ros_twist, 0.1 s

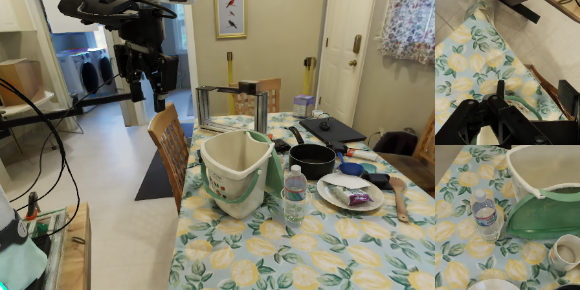R 347 -37 471, -7 14 -99, -48 86 16, 59. Camera 286 -528 600, 34 84 -43, 91 -40 -6

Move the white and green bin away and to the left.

twist: {linear: {x: 0.080, y: 0.079, z: -0.072}, angular: {x: -0.04, y: -0.07, z: 0.46}}
gripper: {position: 0.060}
